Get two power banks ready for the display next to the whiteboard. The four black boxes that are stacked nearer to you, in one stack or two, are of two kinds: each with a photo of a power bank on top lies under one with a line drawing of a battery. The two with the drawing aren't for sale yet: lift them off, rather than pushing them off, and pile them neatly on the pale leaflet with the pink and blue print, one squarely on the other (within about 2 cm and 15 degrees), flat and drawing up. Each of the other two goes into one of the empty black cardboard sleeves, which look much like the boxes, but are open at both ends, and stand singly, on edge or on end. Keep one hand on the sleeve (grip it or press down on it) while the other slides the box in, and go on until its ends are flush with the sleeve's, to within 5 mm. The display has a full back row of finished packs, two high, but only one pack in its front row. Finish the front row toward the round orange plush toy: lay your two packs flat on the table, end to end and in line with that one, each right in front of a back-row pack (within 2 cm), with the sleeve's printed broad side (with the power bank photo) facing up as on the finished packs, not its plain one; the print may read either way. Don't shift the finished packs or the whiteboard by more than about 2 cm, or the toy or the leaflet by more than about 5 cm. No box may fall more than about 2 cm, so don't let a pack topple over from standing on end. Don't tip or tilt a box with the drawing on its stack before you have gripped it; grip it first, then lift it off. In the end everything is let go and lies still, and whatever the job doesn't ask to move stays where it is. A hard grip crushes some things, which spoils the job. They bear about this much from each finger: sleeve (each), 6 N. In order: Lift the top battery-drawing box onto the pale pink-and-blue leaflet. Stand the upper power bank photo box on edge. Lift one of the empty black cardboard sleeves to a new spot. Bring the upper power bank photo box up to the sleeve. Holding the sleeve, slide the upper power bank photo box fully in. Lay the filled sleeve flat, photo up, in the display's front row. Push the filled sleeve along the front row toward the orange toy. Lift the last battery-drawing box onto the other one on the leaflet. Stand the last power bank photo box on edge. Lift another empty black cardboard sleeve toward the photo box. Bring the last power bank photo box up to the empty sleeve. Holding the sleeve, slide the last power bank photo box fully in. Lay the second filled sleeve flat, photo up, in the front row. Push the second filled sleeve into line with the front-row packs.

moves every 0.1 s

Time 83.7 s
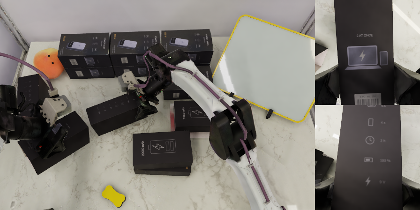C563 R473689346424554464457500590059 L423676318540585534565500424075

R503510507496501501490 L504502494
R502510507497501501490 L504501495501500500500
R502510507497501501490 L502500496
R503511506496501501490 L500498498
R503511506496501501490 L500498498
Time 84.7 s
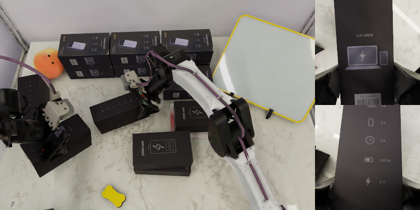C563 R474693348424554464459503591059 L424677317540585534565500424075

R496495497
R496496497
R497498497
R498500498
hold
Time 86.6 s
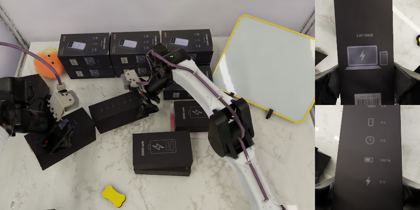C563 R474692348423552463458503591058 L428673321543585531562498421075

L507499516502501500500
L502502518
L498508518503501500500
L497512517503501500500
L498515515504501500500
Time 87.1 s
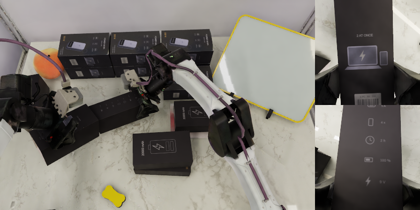C563 R474692348423552463458503591058 L430675324543585532562499421075

L500519511502502499500
L501517509
L502513509504503496500
L503510509506503494500
L504508509507503493500
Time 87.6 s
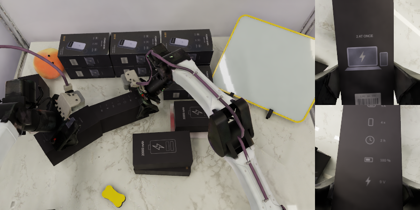C563 R474692348423552463459503591058 L430682325545583533562498421075

L504504508510503490500
L504500508512503488500
L502499506511502489500
L501498504509502491500
L503497503507502493500
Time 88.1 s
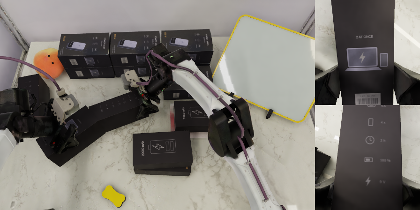C563 R474692348423552463459503591058 L429685325552576539563496422075

L503496503506503495500
L503494503505503497500
L503494504504503497500
L503494503504503498500
L503494503504503498500
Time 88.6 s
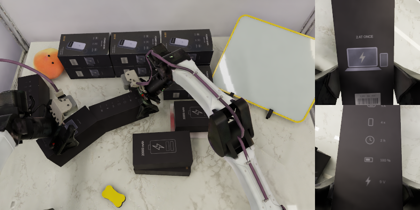C563 R474692348423552463459503591058 L429685325553575540563497422075

L503495503504503498500
L503495503503503498500
L503495503503502498500
L503496502502501498500
L503496502
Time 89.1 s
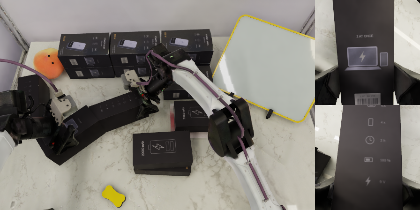C563 R474692348423552463458503591058 L429684326555573541561498421075

L502497501
hold
hold
hold
hold
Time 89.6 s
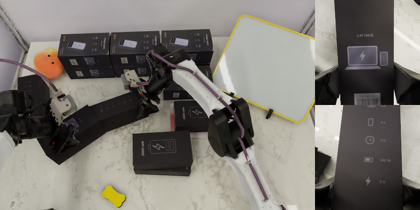C563 R474692348423552463458503591058 L430683326556572541561498421075

hold
R499500501501500501490 L501500500500507500500
R498500501501501502490 L502500502500514499500
R497501501 L501501509500521498500
R497502502 L501502515500525497500
R495500503 L500503516501523497500
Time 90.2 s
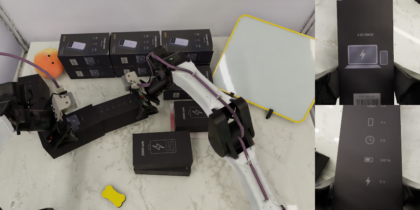C563 R473694348422550463458502591058 L430683330563571531547498412075

R493501502 L500504513501519498500
R488504498 L501506506502513499500
R483506495500502499490 L501508503502508499500
R476510491 L501511498501504499500
R472512489 L501515496
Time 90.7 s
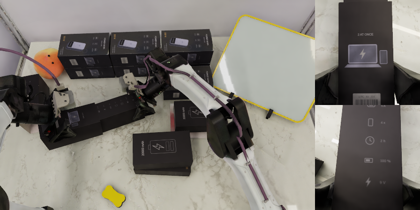C563 R470696348421550464460501591058 L428684333567570527536501407075

R467511486 L503519495
R460512483 L505521496
R453512479 L508521496498502498500
R446511474 L511521495497503497500
R446509472 L514519493496504496500
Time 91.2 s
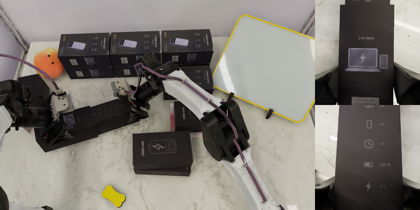C563 R465701348423555469463501593058 L424689333562572530539504408075

R447507470498496503490 L517516492495504494500
R452504470497495505490 L521512492495505493500
R455500469497494506490 L524510492496505492500
R456499470497493507529 L524508492496505491500
R456499470497493507529 L524509492496505491500
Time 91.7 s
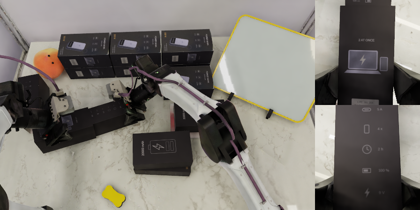C563 R461702346423556470465502594073 L424691333561573529539503408075

R458499470497493507525 L524508492496505491500
R470503476497494505500 L519507495497504492500
R473504477497494505500 L519506495497504492500
R474505477497493504500 L519506495497504492500
R475506476497493504500 L519506494497504492500
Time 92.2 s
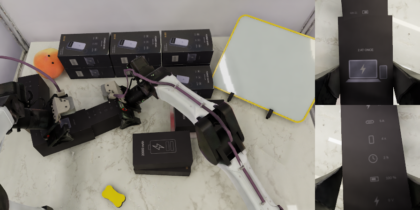C563 R458701346422554470464500593086 L425691333562573528539503408075

R479506476497493503500 L519506494497504493500
R483506476497492503500 L519506494497504493500
R493506480497492504500 L518506494497504493500
R503506483497492504500 L517506494496504493500
R510504489497492506500 L517506494496503493500
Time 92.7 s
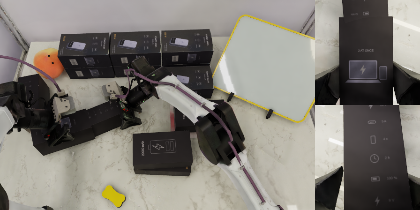C563 R458701345421552468462500592086 L426690333563572529538503408075

R513501494497494506500 L516507493496503494500
R514498498498496506500 L514508492495503495500
R515497501496499507500 L513508492495503495500
R514494501495501509500 L510507492495502496500
R511491504495502510500 L506507492495501498500
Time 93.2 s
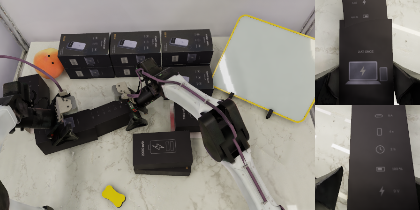C563 R463701344418544463459500591086 L429691333568569527535502406075

R508490505496503509500 L503507492495500499500
R506491505496503507500 L500506493496500501500
R506494503497503505500 L499506494496499501500
R506496502497503503500 L499506494496499501500
R507497502497503502500 L499506494496499501500
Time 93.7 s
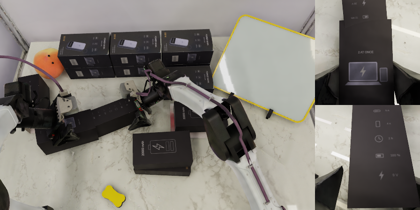C563 R465701345414536463460500592086 L430691333568568526535501406075

R507497502497503500500 L499506494497499501500
R506497502497502500500 L498506494496499501500
R506497502497502499500 L498506494497499501500
R505497502497502499500 L498505494496499501500
R504498501497502499500 L498505494496499501500
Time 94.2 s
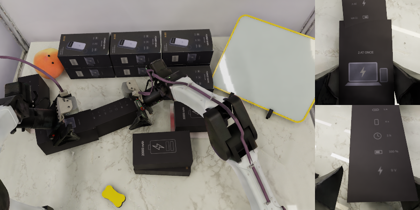C563 R466701345414535463461500592086 L430691333569568526535501406075

R504498501497502498500 L498505494496499501500
R503498501 L498505494496499502500
R503498500 L498505494496499502500
R502498500 L498505494496499502500
L498505494496499502500
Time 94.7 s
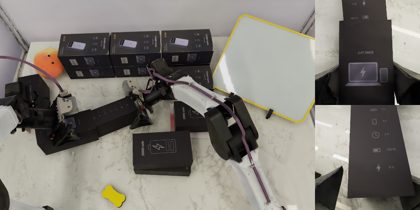C563 R466700345413534464462502593086 L430691333569568526535501406075

L498505494496499502500
R500503500 L498505494496499502500
R500503500 L497505494496499502500
R500503500 L497505494496499502500
R500503500 L497505494496499502500
R500503500 L497505494496499502500
R500503500 L497505494496499502500
R500503500 L497504494497499502500
R500503500 L497504494497499502500
R500502500 L498504494497499502500
R500502500 L497504494496499502500
R500502500 L497504494496499502500
R500502500 L497504494496499502500
R500502500 L497504494497499502500
R500502500 L498504494497499501500
R503505501500500498500 L498503495498500500500
R505507501500500497500 L498502496499500498500
R512508503500498492500 L498502497500500496500
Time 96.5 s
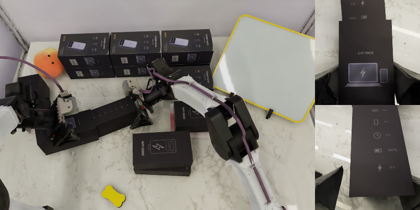C563 R467700345414536464462503593086 L430691333569567526535501406075

R519509506501498488500 L497502497501500494500
R525508510503497483500 L497502497502500493500
R529514510504496482500 L498501498502500494500
R528517506503495482500 L499500499502500494500
R524518503502496485500 L499499500502500495500
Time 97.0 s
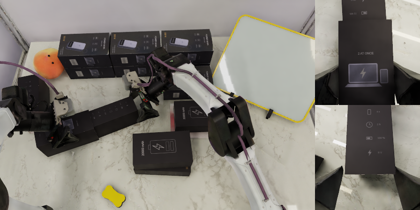C563 R472696350420549465461503592086 L429692332572564528535501406075

R519517502501497488500 L499499500502499494500
R515515504502497491500 L499498500502500495500
R511513508503498494500 L499498500502500495500
R509513507502498495500 L500498501502500496500
R507512507502499497500 L499498501502499496500
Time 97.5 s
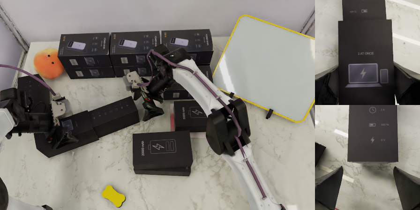C563 R477697351427558464459504591086 L428692332574561528536500407075

R503510509502500499500 L499498500501499496500
R502509509 L498498500501499497500
R501509508 L498498501501499497500
R501509507 L498498501
R501512504 L498498501
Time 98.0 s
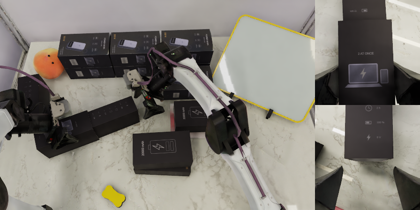C563 R478696352427559466460503591086 L428693332574560529537499407075

R501512504 L498498501
R501512504 L498498501
R501512504 L498498501
R501511504 L498498501
R500507503 L499498501
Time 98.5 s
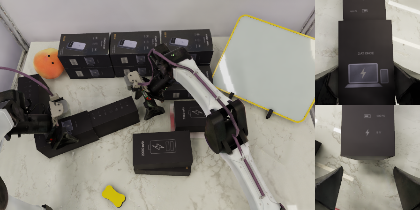C563 R478699353428559465460504591086 L428693332576559529537499407075

R499501502 L499498501
R499498501 L500498501
R499497500 L499498501
R499497500 L500498501
R499497500 L500498501
R499497500 L500498501
R499497500 L499498501
R499497500 L500498501
R499497500 L500498501
R499497500 L500498501
R499497500 L500498501
R499497500 L499498501
R499497500 L499498501
R499497500 L500498501
R499497500 L500498501
R500497500 L500498501
R500497500 L499498501
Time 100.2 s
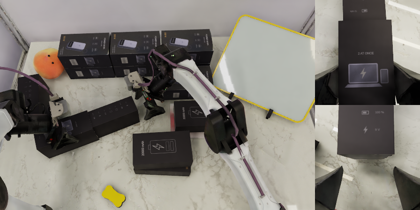C563 R478700353428559465459504591086 L428693332576559529537499407075

R500498500501500501460 L499498501501500500514
R500498500501500501460 L500498501501500500508
R500498500501500501460 L499498501501500501506
R500497499500500500480 L498498504503500501500
R500497499500500500484 L498499504
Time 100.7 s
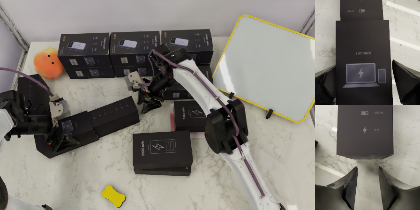C563 R478700353427559466459503591032 L429693331576559528537497407084

R500498499500500500494 L498499504
L498499504
L498499504
L498499504
R499502500 L496500501
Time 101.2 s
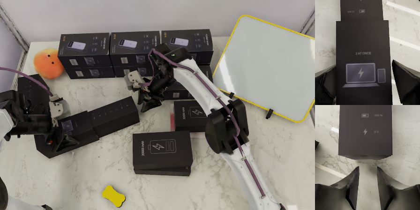C563 R478699353427559466459502591029 L429692331576559528537497407084

R497502501500501500500 L494500498501502501500
R496502500501502500500 L489501495
R496502498 L486502492
R498501496499503500500 L485502494501502500495
R496498497 L486502496500501500495
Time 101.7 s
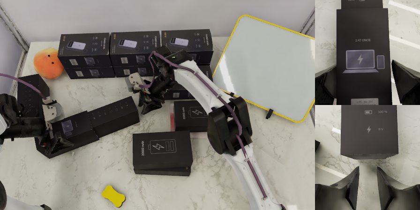C563 R478700352427559467461503592029 L424692329575558530537500407082

R496498499 L491502499500501500495
R496499499 L496503501499501500495
R495500500 L499504502499501500495
R496501499 L499504502498501500495
R497500498 L500505501498501500495
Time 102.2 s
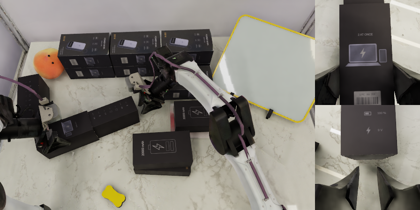C563 R478700352426559468462502592029 L422691329575558531538501407075

R497500498 L500504501498501499495
R497500498 L500504501498501499495
R495499498 L500505501499501499509
R493498499499500502500 L501505502501501498500
R490497499499500503500 L500506501
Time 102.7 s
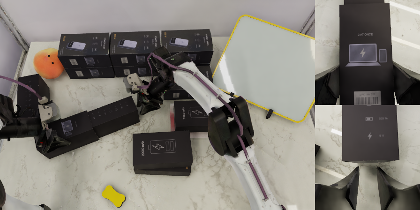C563 R477700351426559468462503592029 L422692329576557531538499407075

R487497499499500504500 L500507500500501498500
R483497497498500506500 L500507499
R480497495498500507500 L499507499
R477497493497500508500 L499507499
R473496491497499509500 L499507499
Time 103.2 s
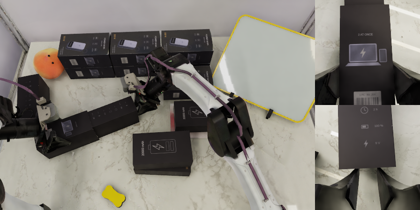C563 R474700351424558469464503593029 L422692329578555531537499407075

R465496489497498512500 L499507499
R459494486497497514500 L499507499
R457494483496497515500 L498507499
R454493481496496516500 L498507499
R461492483497496514500 L498507499
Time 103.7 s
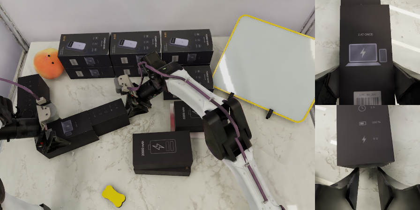C563 R466700350420551470466503594029 L422692329578555531537499407075

R461492482497495514500 L498507499498500503500
R464492483497495513500 L498507499498500503500
R467492484497495513500 L498506498498500504500
R475492487498496511500 L498506498497500503500
R478495487498496510500 L499505497497500503500
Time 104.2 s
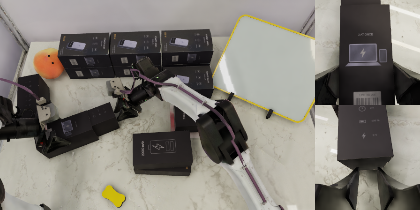C563 R457700346415543468466503594029 L422692330578555531537499407075

R480495487498496508500 L499505497497500504500
R479495486498495508500 L499505497497500504500
R478496484498494508500 L499504497497500504500
R477497483499494508500 L499504497497500504500
R483501486498495506500 L499503498497500504500
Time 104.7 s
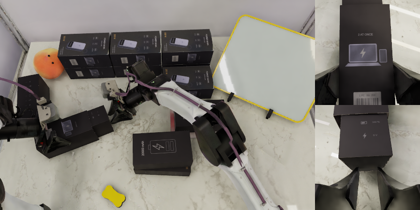C563 R452699343414539466464502593029 L422692330578555531537499407075

R490505491498496504500 L499502498498500504500
R494504494498497504500 L499502498498500504500
R495504494499497504500 L499502498498500504500
R495505494499497504500 L499502498498500503500
R495504494499497503500 L499502498498500503500
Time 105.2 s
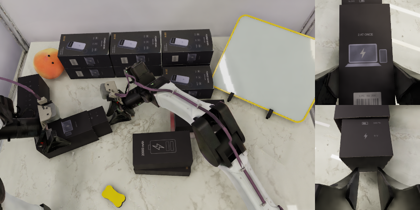C563 R451699343414537466464502593029 L422692330577556530537499407075

R496504494499497502500 L499501498498500503500
R496504494499497502500 L499501498498500503500
R496504494499497502500 L499501498499500503500
R496504494499497502500 L499501498499500503500
R498505497 L499501498
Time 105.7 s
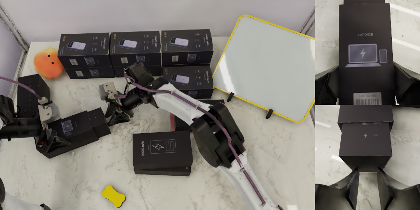C563 R450698341414536464462502593029 L422692330577556530537499407075

R500506499 L498501498
R501506501 L498501498
R501507501 L499501498
R502507501 L499501498
R501504502 L499501498
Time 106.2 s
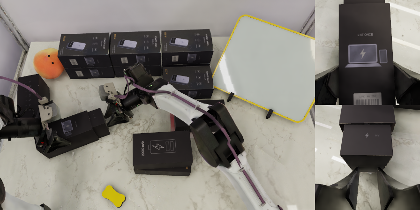C563 R449698341414534463461502592029 L422692330577557530537499407075

R502504502 L499500498
R502504501 L499500498
R502503501 L499500498
R502503501 L499500498
R501502501 L499500498
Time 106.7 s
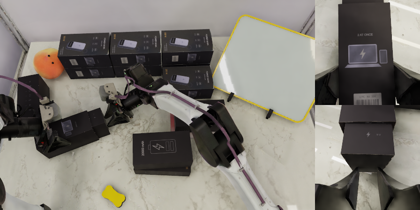C563 R449699341414534463461501592029 L422692330576558529536499407075

R501502501 L499500498
R501502501 L499500498
R501501501 L499500498
hold
R500497502
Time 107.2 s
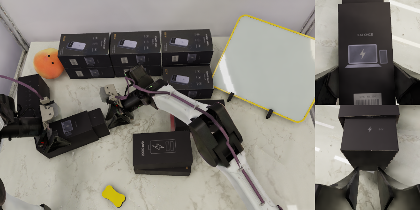C563 R450701340414535462461504592029 L422693330576559529536500407075

R499494504
R499494504
R499494504
R494495503
R488495502502502500500 L500499499
R482496499502502500500 L500498499499500499500
R479500496 L500498499
R478502493 L500497499
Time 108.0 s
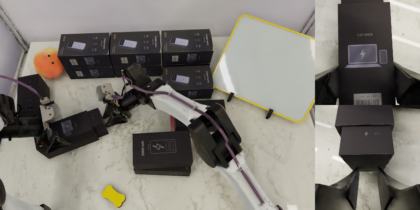C563 R447699340414536464462503592029 L422693329575559529536500407075

R482502494 L501497499
R484502493 L500497499
R485502493 L500497499
R484502493 L500496499
R483502492 L500496499
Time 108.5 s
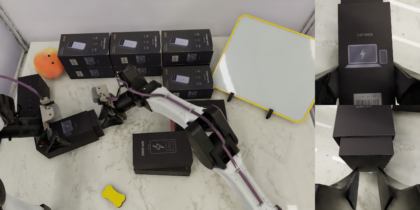C563 R444699339414536464462503593029 L422693329575559529536500407075

R484502493 L500496499
R486502493 L501496500
R487502492500499501500 L501496502
R489502493 L502496503
R490502494 L503496504
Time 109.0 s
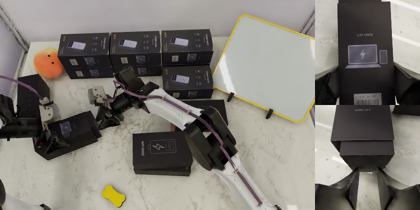C563 R442699338414536464462502592029 L421692328575560528537498407075

R491503495 L503496505503500498500
R492502495 L503496505503500498500
R492503495 L502497505503500498500
R492503495 L502497505503500498500
R492502495 L502497505503500498500
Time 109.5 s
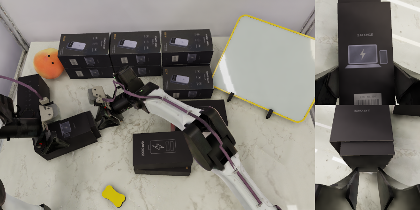C563 R441699338414535464462503593029 L421692328575560528537498407075

R493502496 L502497505503500498500
R494502496 L502497505
R495502496 L502497505
R497502497 L502497504
R498502497 L502498504
